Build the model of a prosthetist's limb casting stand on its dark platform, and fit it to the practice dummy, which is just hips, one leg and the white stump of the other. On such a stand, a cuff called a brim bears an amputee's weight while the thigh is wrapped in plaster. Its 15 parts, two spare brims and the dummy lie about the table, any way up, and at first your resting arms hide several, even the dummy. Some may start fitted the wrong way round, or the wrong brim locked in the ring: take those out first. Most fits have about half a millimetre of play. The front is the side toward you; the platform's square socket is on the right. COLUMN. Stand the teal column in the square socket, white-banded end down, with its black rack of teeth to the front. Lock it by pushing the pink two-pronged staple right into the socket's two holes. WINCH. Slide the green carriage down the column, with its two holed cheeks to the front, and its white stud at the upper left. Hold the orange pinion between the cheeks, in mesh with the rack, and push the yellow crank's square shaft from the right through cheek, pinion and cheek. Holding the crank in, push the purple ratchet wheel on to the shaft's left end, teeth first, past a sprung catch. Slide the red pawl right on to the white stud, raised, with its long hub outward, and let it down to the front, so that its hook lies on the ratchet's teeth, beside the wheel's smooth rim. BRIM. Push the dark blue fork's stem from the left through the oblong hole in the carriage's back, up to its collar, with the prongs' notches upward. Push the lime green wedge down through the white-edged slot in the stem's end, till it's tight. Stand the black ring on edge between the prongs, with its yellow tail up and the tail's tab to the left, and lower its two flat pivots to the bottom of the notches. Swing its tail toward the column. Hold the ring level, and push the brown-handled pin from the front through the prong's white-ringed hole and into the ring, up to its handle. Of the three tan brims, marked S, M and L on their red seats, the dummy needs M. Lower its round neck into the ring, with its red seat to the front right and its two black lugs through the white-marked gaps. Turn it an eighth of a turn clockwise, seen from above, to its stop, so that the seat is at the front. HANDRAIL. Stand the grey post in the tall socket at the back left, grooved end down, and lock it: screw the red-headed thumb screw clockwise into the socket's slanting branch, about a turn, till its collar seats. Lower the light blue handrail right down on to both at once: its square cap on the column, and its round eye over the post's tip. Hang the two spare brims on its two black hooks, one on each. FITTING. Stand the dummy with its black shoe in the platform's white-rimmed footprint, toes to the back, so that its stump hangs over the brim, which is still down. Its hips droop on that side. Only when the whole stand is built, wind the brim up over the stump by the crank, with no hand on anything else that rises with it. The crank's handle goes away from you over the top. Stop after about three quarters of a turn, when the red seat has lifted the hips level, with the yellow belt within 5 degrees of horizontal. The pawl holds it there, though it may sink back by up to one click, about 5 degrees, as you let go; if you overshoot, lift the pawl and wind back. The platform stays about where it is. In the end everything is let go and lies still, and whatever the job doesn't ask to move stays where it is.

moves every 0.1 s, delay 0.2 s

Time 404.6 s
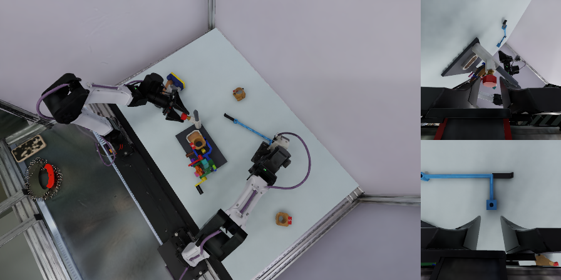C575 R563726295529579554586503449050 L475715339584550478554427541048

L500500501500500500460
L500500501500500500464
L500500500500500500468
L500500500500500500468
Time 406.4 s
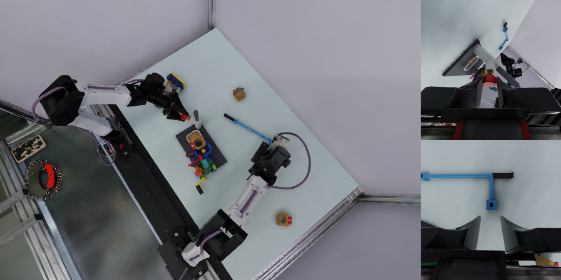C575 R563726295529579554586503449050 L476714339581555482558426535032

L502498501553535491490
L502497500555536490490
L502497500555537490490
L501497500556538490490
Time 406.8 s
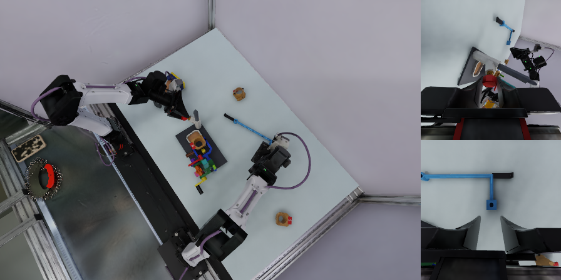C575 R563726295529579554586503449050 L476714339581556483555417487032

L500497499557538490490
L499496499556538490490
L499496499556539490490
L499497499556539490490
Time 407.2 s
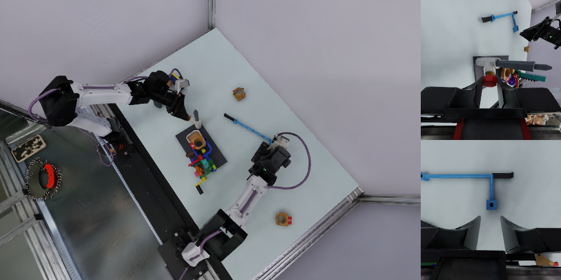C575 R563726295529579553586503449050 L477714339581556484533433434032

L498497498555539491490
L498497498555538491490
L498498498555538490490
L497498498555538490490
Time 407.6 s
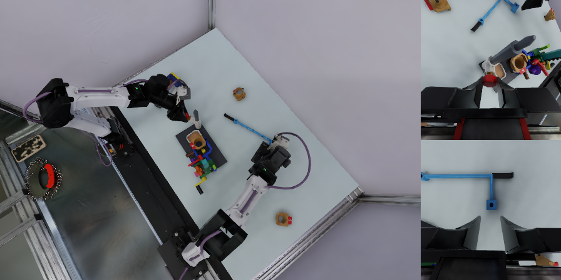C575 R563726295529579553586503449050 L478714339581556483499473404032

L497499498555538490490
L497499498554538490490
L497499499554537490490
L497500499554537490490
